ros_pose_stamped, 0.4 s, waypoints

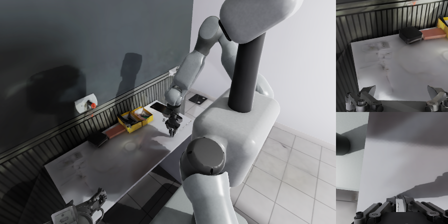R 350 -100 12, 0 0 -100, 99 15 0, 15. L 285 456 205, 73 -31 -61, -37 -93 3, 89. Camera -103 470 796, 51 -59 -63, -76 -66 1
right_pose: {position: {x: 0.3501, y: -0.1003, z: 0.0121}, orientation: {x: -0.653, y: -0.757, z: 0.001, w: 0.002}}
right_gripper: {position: 0.0146}
left_pose: {position: {x: 0.2855, y: 0.4555, z: 0.2049}, orientation: {x: 0.882, y: -0.162, z: 0.432, w: 0.096}}
left_gripper: {position: 0.0894}

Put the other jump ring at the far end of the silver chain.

right_pose: {position: {x: 0.3497, y: -0.0987, z: 0.0087}, orientation: {x: -0.653, y: -0.757, z: 0.000, w: 0.002}}
right_gripper: {position: 0.0143}
